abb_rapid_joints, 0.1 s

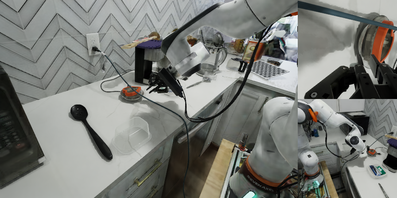R joints 17 -5 -26 -142 80 164 -12, 563 -91 69, 64 21 -74, 71 23 67, 19. Camera 159 515 477, 47 -70 -54, -81 -59 6
MoveAbsJ [16.9,-5.0,-25.7,-141.8,80.3,163.8,-12.0], vmax, fine, tool0;
g_MoveTo 19.1;

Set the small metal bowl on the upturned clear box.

MoveAbsJ [17.4,-2.2,-25.5,-140.0,84.0,163.4,-14.7], vmax, fine, tool0;
g_MoveTo 18.6;
